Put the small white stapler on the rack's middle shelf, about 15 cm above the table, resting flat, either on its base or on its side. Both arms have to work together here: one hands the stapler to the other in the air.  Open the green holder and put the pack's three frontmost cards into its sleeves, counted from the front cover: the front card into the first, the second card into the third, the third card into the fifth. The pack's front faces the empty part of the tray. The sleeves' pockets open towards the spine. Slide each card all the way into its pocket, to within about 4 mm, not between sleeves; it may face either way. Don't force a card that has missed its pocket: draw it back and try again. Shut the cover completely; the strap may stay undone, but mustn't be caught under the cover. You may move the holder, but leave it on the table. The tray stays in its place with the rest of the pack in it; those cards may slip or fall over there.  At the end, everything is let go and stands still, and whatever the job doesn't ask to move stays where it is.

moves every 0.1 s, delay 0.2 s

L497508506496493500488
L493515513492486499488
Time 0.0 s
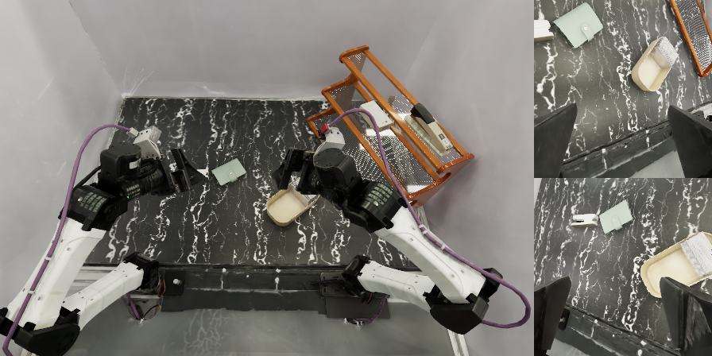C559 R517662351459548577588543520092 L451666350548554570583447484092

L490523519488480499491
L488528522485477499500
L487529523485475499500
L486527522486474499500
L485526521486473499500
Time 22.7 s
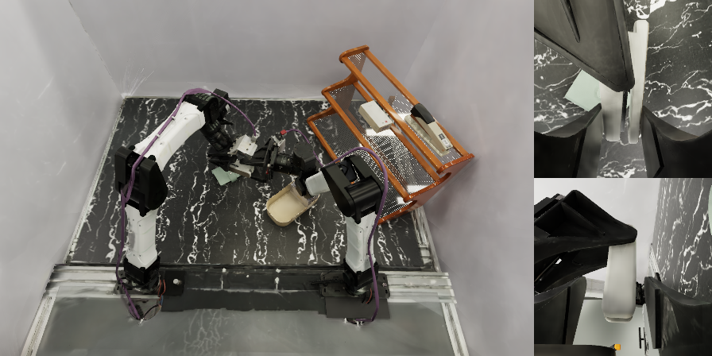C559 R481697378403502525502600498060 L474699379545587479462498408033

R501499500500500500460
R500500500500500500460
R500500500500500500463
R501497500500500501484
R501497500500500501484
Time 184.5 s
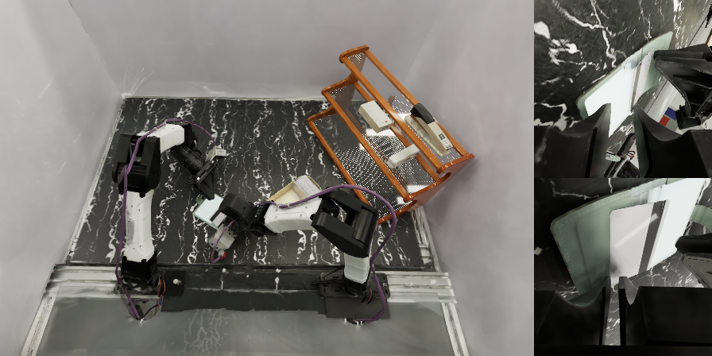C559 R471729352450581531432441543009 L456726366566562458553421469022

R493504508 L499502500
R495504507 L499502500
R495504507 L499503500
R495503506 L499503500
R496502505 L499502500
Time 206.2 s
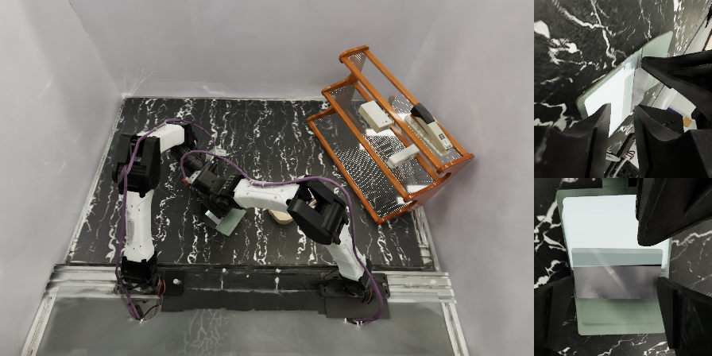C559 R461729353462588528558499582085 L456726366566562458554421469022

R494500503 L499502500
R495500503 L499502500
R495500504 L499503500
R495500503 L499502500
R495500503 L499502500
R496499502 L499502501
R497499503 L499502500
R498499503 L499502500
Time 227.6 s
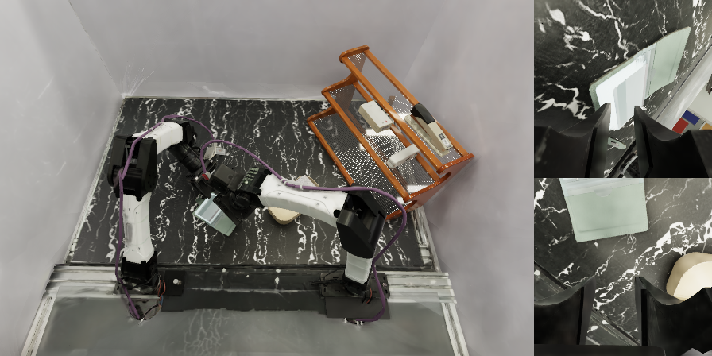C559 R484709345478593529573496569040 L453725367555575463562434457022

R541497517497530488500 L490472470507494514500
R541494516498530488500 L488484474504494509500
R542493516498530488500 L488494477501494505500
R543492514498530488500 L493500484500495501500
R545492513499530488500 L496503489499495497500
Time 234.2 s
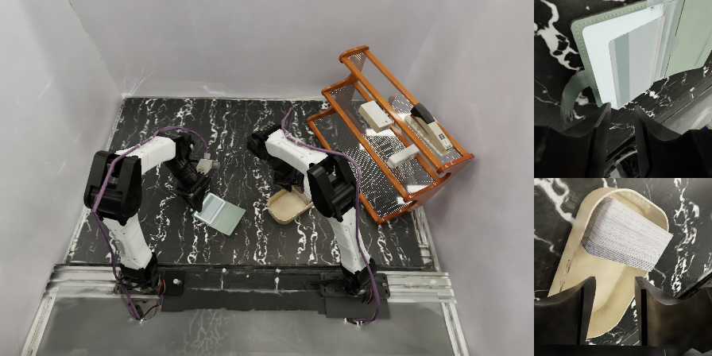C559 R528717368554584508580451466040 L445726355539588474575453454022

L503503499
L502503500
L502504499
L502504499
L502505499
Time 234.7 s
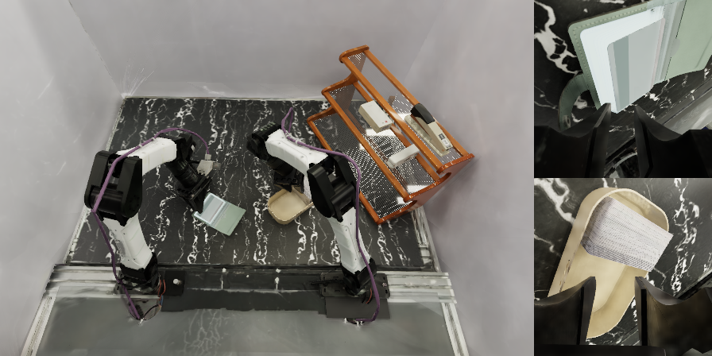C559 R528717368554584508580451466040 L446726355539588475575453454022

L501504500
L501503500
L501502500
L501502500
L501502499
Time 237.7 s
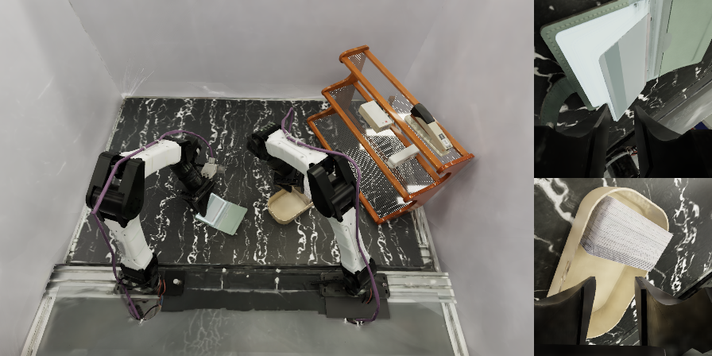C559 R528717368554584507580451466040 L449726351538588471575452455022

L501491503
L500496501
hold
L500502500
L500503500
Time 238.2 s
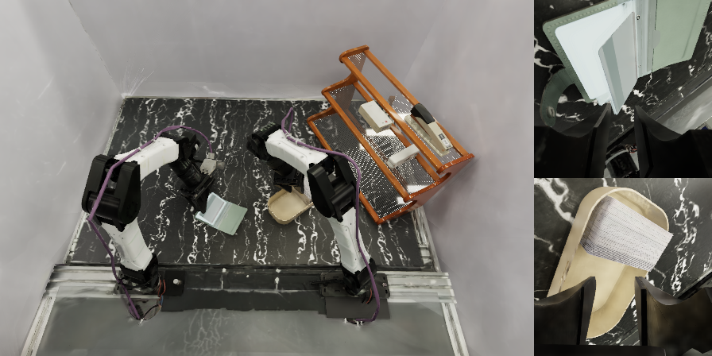C559 R528717368554584507580451466040 L450722352540588475575453453022

L500503500
L500502500
L500502500
L500502500
L500502501
L500502500
L500502500
L503499500498496498500
L507496499497492496500
L512493499496491494500
L514492498497490493500
L518493498498493494500
L520493497499495495500
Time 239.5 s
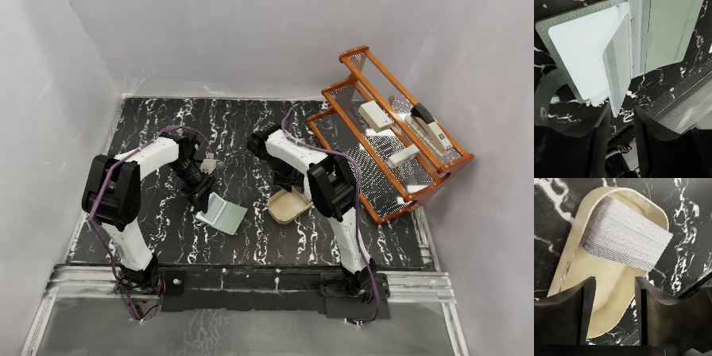C559 R528717368554584507580451466040 L452720352544586474576449460022

L523494496500497497500
L525495496
L526495498503498500500
L527495499504498501500
L527496500505498502500
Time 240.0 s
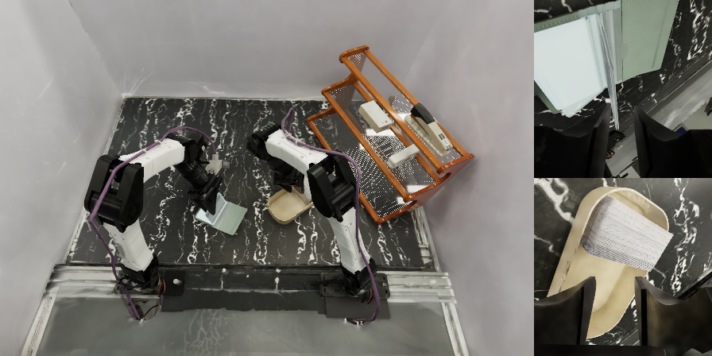C559 R528717368554584507580451466040 L460720349546585472577447464022

L525496502505498502500
L517496506506497501500
L514498509506497501500
L511500509506497500500
L511501508506498500500
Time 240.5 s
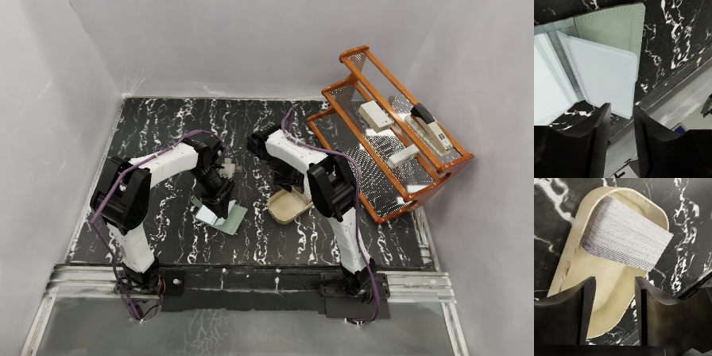C559 R528717368554584507580451466040 L468720346544585472578448464022

L509501507505499500500
L508503507505499500500
L507504506504499501500
L507506506504499501500
L507507505504500501500
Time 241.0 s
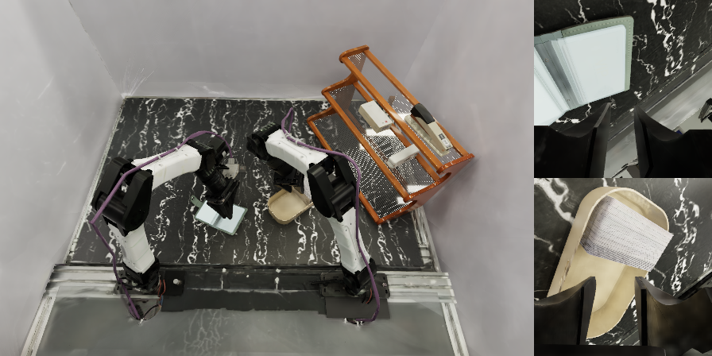C559 R528717368554584507580451466040 L472720346545585474578448464022

L504507506504500501500
L501506506503499501500
L499506506503499501500
L498506506503499502500
L498506505503500502500
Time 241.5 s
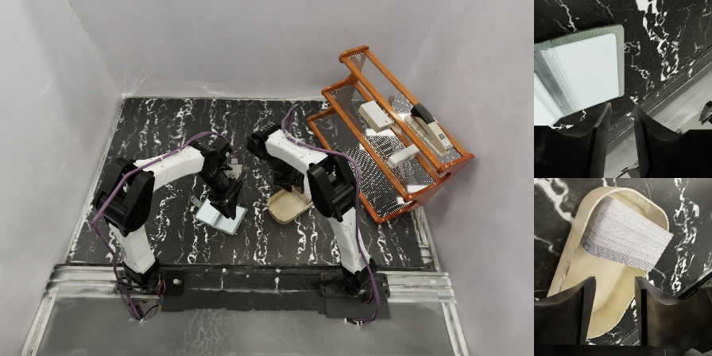C559 R528717368554584507580451466040 L474720346545585475577448464022

L498506505
L498506504
L498505502
L499503501
L499502499
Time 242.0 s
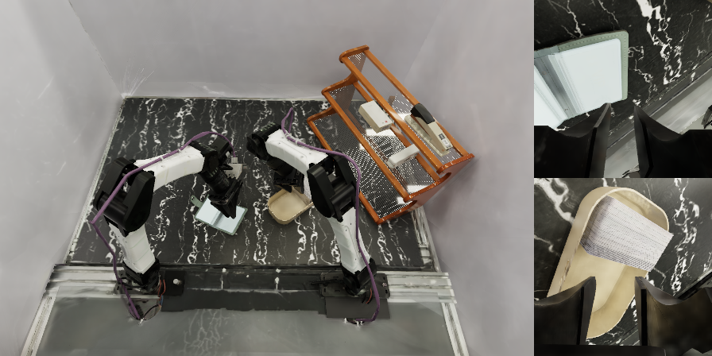C559 R528717368554584507580451466040 L474721348544587477578450463022

L499501498
L499501498
L499501498
L499501498
L499501498
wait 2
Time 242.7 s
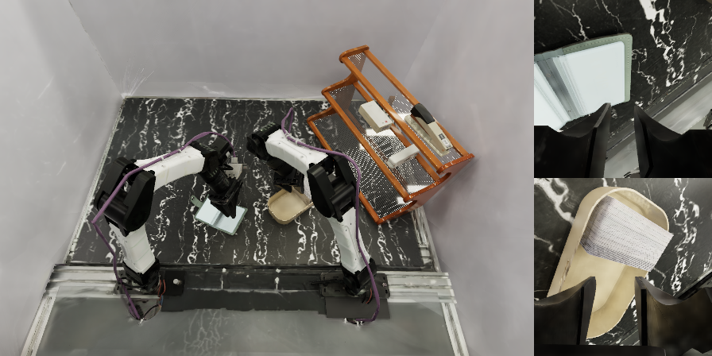C559 R528717368554584507580451466040 L474722348544587477579451463022

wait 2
R501501501 L495494505498499496500
R503503503 L490488511497499494500
R503504504 L484486518495499490500
R504506505 L479484524494499486500
R504506506 L481485525494501484500
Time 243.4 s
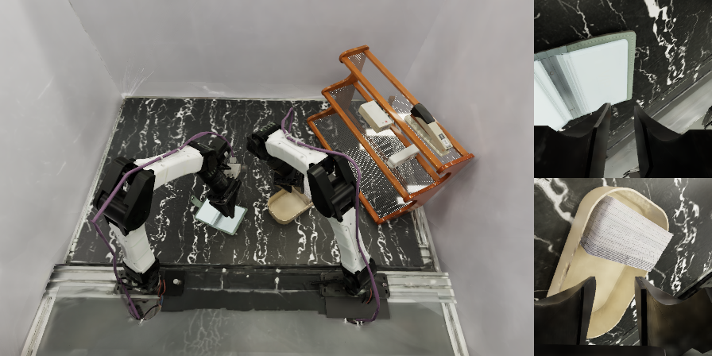C559 R528717368554584507580451466040 L471721349546586476578448465022

R503505506 L484486520495503483500
R502504506 L488487514495504484500
R500503506 L494487508497504487500
R500503505 L496488507497503489500
R501503505 L497489507498502490500
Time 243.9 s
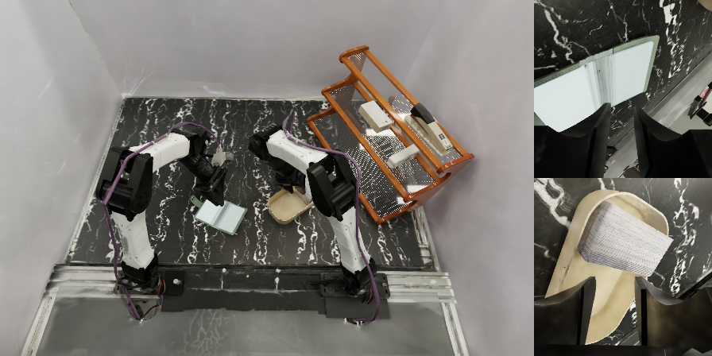C559 R529718368555584506580450466040 L463721359558577471571436471022

R501503505 L496490508498501490500
R501502505 L495491508498501490500
R501502505 L495490508498501491500
R501502504 L496490508498501491500
R501502504 L498490506499500492500
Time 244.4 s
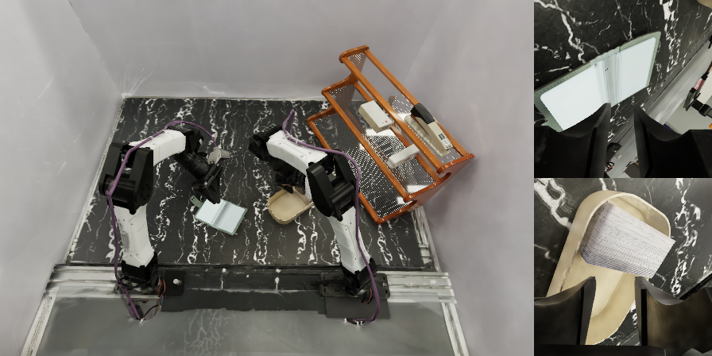C559 R529719368555584506580450466040 L461721361562572468566430471022

R501502504 L500489504499500493500
R500502503501500500500 L502488502500500495500
R500502502 L503489502499500495500
L502489502499500496500
L502489503500500496500
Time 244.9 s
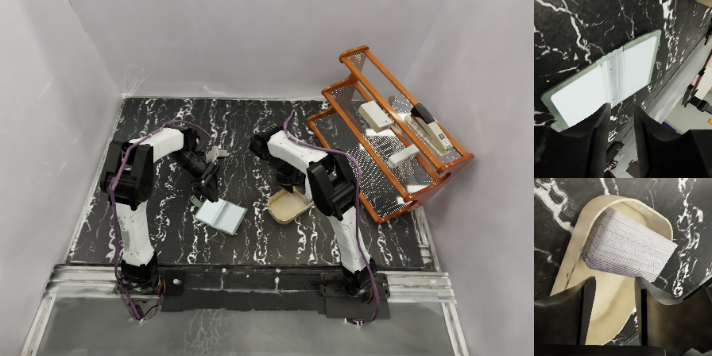C559 R529720369554584507580451466040 L460721362564569467563428471022

L502491502500499496500
L501494501
L500496500
L500498500
hold
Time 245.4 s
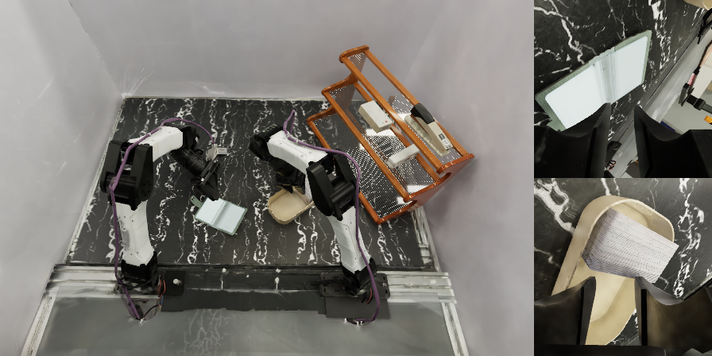C559 R529720369554584507580451466040 L460719362567567467561425472022

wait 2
L495504503
R500500499500499499500 L490509505500500499500
R499500499 L487513507499499498500
R498501498 L486516507498499498500
R498501499 L491513503
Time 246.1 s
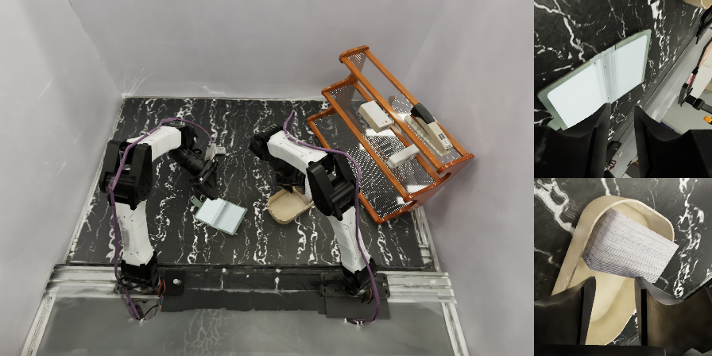C559 R529720369554584507580451466040 L458720363568566468560425473022

R498501498499498499500 L496511501
R497501498 L499510500
R496501497 L499511500
R495501497 L498513501
R494501496499498500500 L497513501
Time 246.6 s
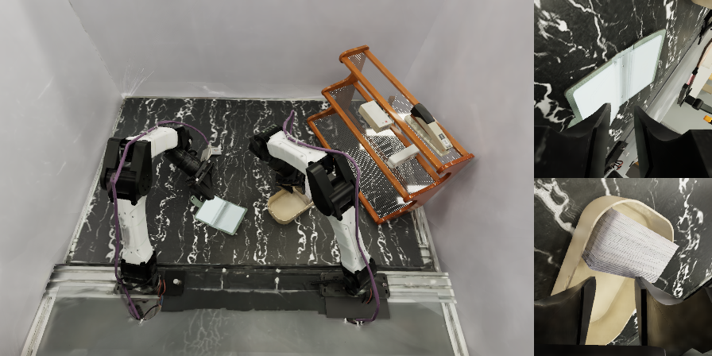C559 R529720369555583507580450467040 L456723364569564467559424474022

R493501496 L497514502
R493501496 L496514503
R493501496 L496515502
R494500496 L497513502
R494501496 L498511501
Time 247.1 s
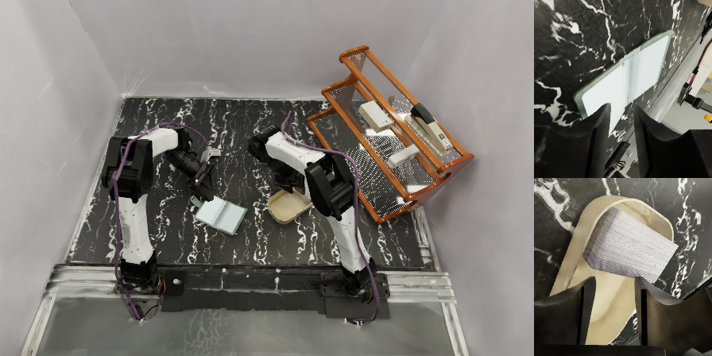C559 R529720369556583508580449468040 L455726365569564467559423475022

R494500497 L499509500
R495500498 L499508500
R496500499 L499507500
R497500499 L499507500
R497500500 L499507499
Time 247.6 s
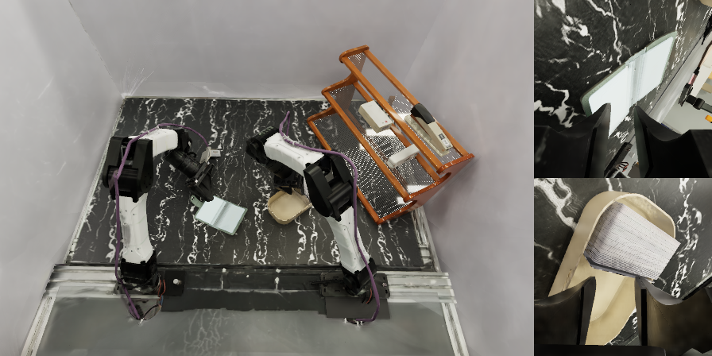C559 R528720368556583508580449469040 L455727365569564467559423474022

R498500500 L499506499
L499504499
L499504499
L499504499
L499504499
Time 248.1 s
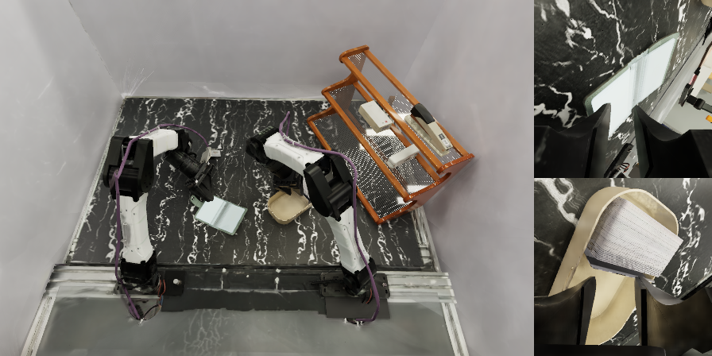C559 R528721368555583507581450469040 L455727365570564467558423474022

L499503498
L499503498
L499503498
L499503498
L499503498
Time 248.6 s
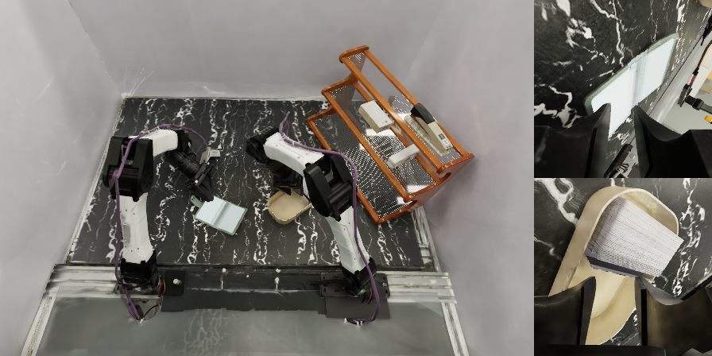C559 R528721368555583507581450469040 L455727365570563467558422475022

L499503498
R499498502502500500500 L499503498
R499497502 L498503499
R499495502503500501500 L498503499
R499494502503500502500 L498503499
R499494502503500502500 L498502499
R499494502503500501500 L499502499
R499494502503500501500 L499502499
R499494502503499501500 L499502499
R499494502503499501500 L499502500
R499494502503499501500 L498502500
R499494502 L498502500
R499494502 L498502500
R501495500 L499502500
R503496498 L499502499
R504497498 L499502500
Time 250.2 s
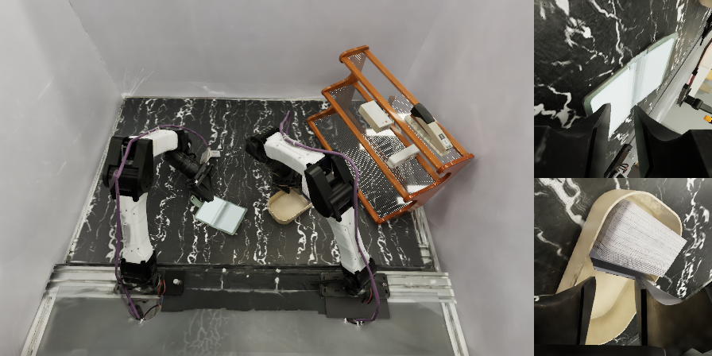C559 R526720369553584510582453467040 L455727365570563467558422475022

R504499498 L498502500
R504499498 L498502500
R504499498 L499502500
R504500498 L499502499
R504500497 L499502500
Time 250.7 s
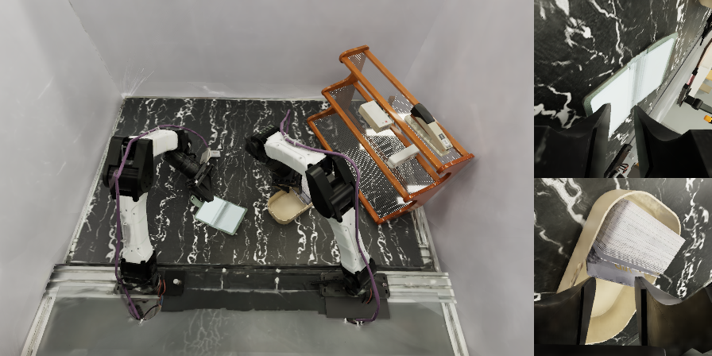C559 R526719369553584511582453467040 L455727365570563467558422475022

R503500497 L498502500
R502499498 L498502500
R501499499 L499502500
L499502499
L499502500
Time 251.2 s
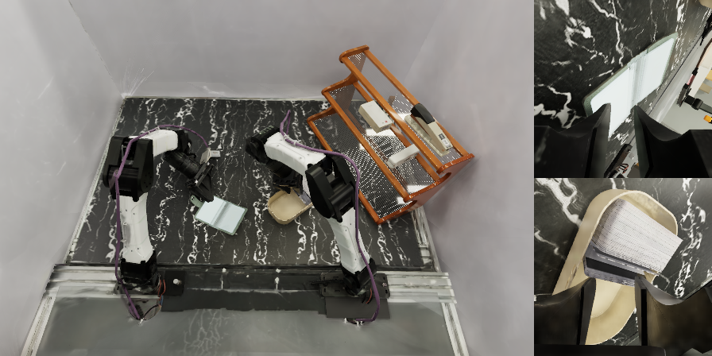C559 R527719368554584510581451468040 L455727365570563467558422475022

L498502500
L498502500
L499502500
L499502500
L499502500
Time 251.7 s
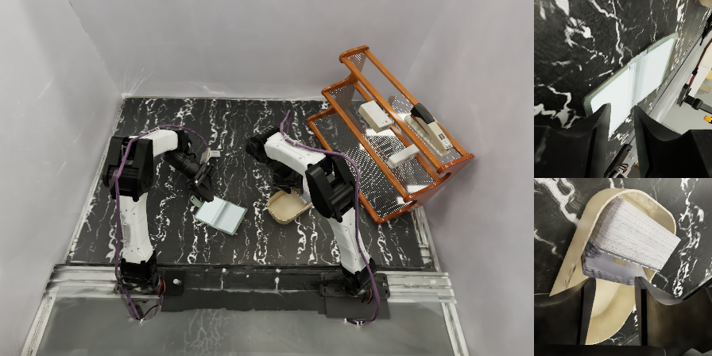C559 R527719368554584510581451468040 L455727365570563467558422475022

L498502500
L499502500
L499502500
L499502500
L498502500
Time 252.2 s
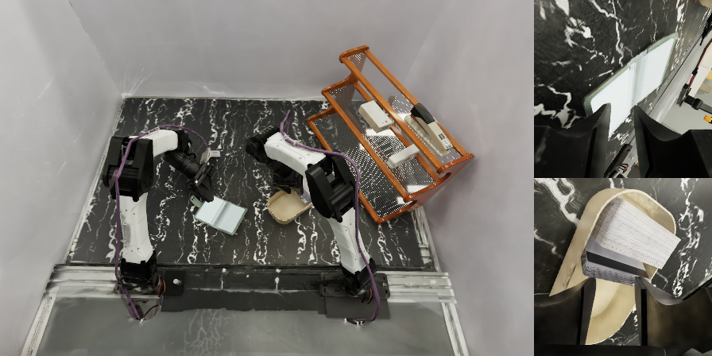C559 R527719368554584510581451468040 L455727365570563467558422475022

R501500498500504501488 L498502500
R502500496500508501488 L498502500
R503500494500512501491 L499502500
R503500492500515501500 L499502500
R502500491500517501500 L499502500
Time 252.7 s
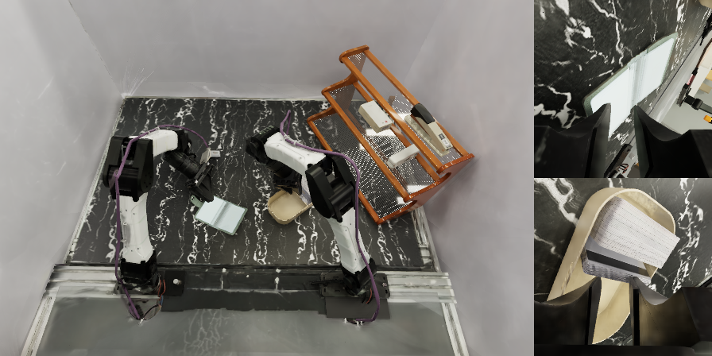C559 R528719367555583509580451466028 L455727365570563467558422475022

R503501490499518502500 L499502500
R504501494499515502500 L499502500
R505502497498511502500 L499502500
R505501500498508502500 L498502500
R505501501498506502500 L498502500
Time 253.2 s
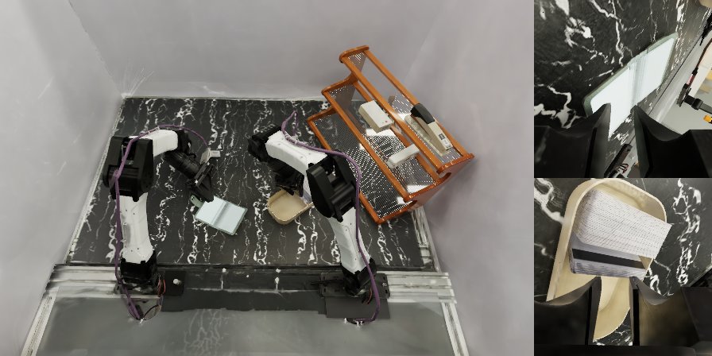C559 R529718366556583503575451456028 L455727365570563467558422475022

R505501502498505502500 L498502500
R505501502498505502500 L499502500
R504501502498504502500 L499502500
R504500502498503502500 L499502500
R504501501498503501500 L498502500
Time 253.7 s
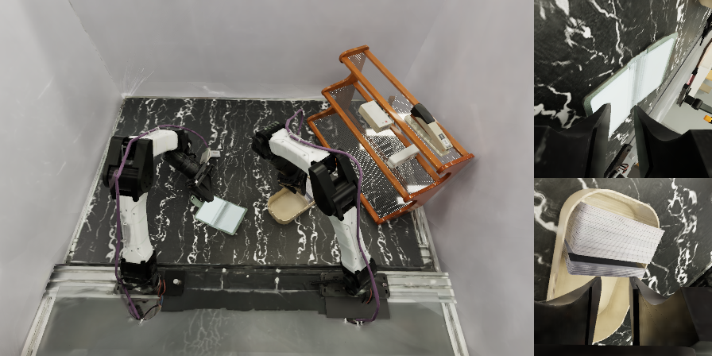C559 R531717367556583501574451453028 L455727365570563467558422475022

R504501501498503501500 L498502500
R504501502498503501500 L499502500
R504501502498502501500 L499502500
R503501502 L499502500
R503502500 L498502500
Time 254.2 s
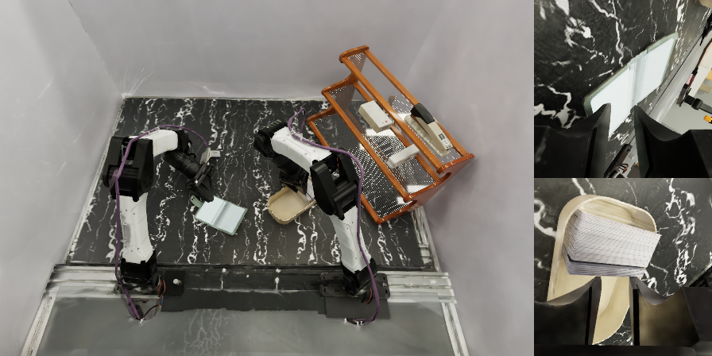C559 R532717368556583501573451453028 L455727365570563467558422475022

R502502500 L499502500
R502502500 L499502500
R502502500 L499502500
R502502500 L498502500
R500502499 L498502500
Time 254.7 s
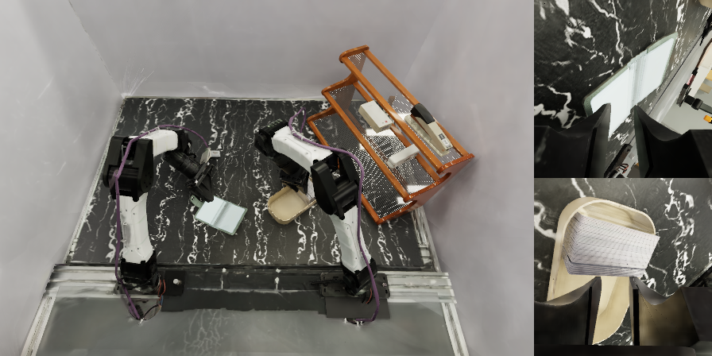C559 R533717368555583500573451453028 L455727365570563467558422475022

R500503499 L498502500
R500503499 L499502500
R499503499 L499502500
R499503499 L499502500
R500503499 L499502500
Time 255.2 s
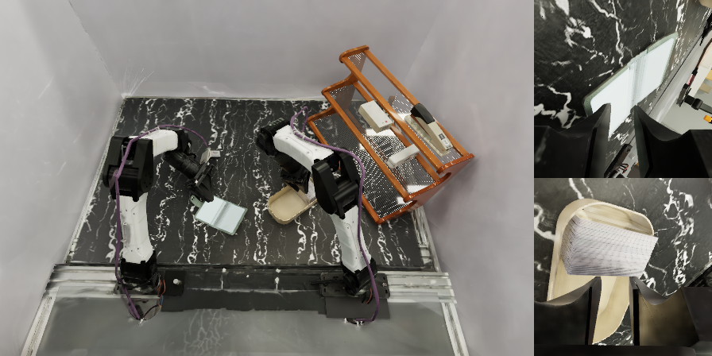C559 R533717368555584499573451452028 L455727365570563467558422475022

R500503499 L498502500
R499503499 L498502500
R498503498 L498502500
R498503498 L499502500
R497503498 L499502500
R497503498 L499502500
R497504498 L499502500
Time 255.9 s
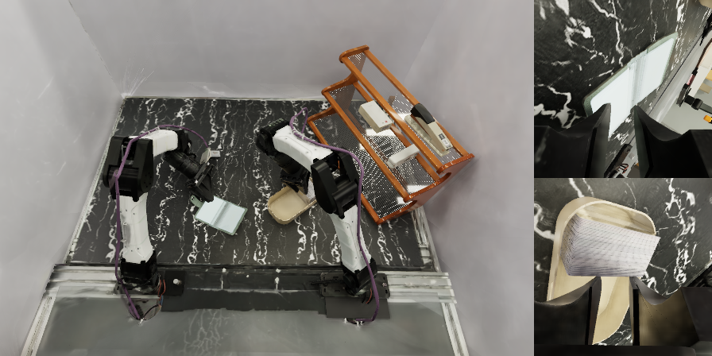C559 R533718367555584498573451453028 L455727365570563467558422475022

R498505498 L498502500
R498505498 L498502500
R498506498 L498502500
R498507498 L499502500
R498507498 L499502500
R498507498 L499502500
R498506498 L499502500
R498506498 L499502500
R498505499 L498502500
R498503501 L498502500
R498502501 L498502500
L499502500
L499502500
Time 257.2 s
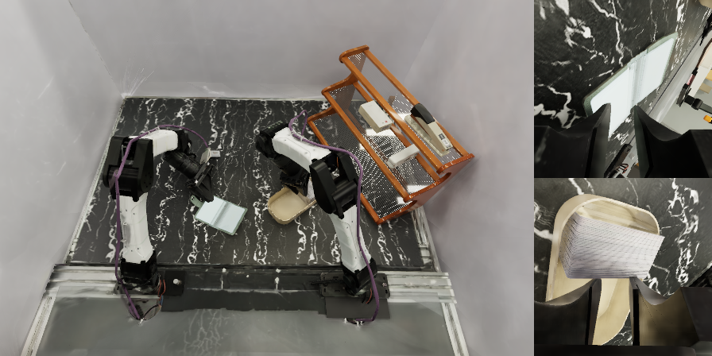C559 R532719367555584498573451452028 L455727365570563467558422475022

L499502500
L499502500
L498502500
L498502500
R500500500 L498502500
L499502500
R499500499 L499502500
R498500499499499499500 L499502500
R497500499 L498502500
R497500499 L498502500
R497500499499499500500 L499502500
R497500499 L499502500
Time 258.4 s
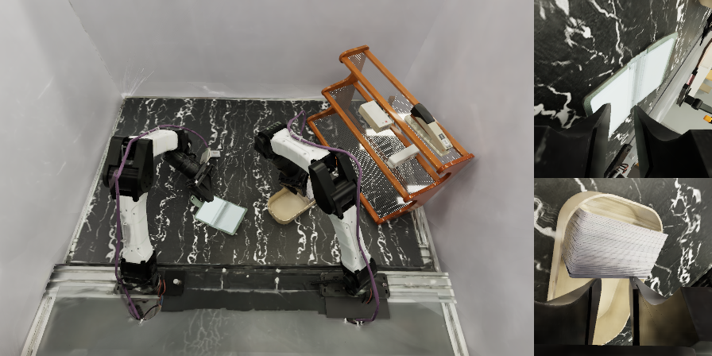C559 R531720366555583498573451453028 L455727365571563467558422475022

R497500499 L499502500
R498500500 L498502500
L498502500
L499502500
L499502500
